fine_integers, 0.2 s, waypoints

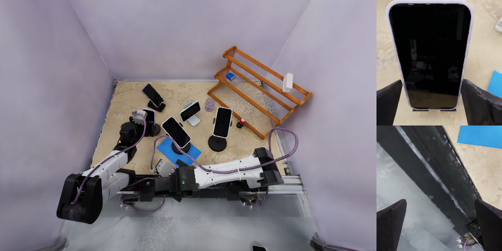R -7 30 138, 28 18 -94, 83 -53 15, 88. L 311 239 105, 90 -24 -36, -25 -97 2, 75. Camera -108 12 855, 48 0 -88, 0 -100 1
-748,3019,13762,-26813,-15151,-5291,8848,31093,23920,10493,24516,-2863,16707,7486

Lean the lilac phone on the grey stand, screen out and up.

-747,3012,13764,-26807,-15168,-5297,8894,31056,23923,10495,24519,-2814,16684,3432
